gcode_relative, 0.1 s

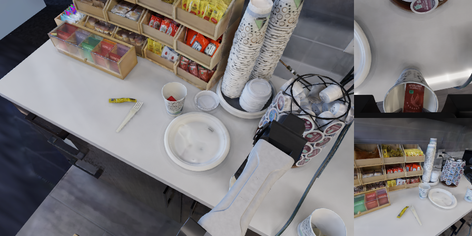R 402 -67 125, 12 -2 -99, -16 -99 0, 30. Camera 150 -8 769, 46 28 -85, 51 -86 0

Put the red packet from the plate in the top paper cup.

G91 G1 X0.0 Y-0.1 Z-1.3 A0.0 B0.0 C0.0 S23.5
